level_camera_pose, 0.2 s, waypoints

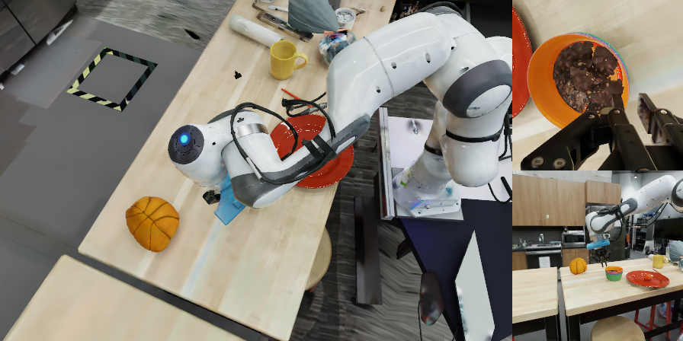R -61 811 357, 19 97 18, -74 26 -63, 22. Camera 904, 0 89 45, 100 1 0
R485703339519597518426526437022

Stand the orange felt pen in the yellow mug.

R487695344518597517428525436021
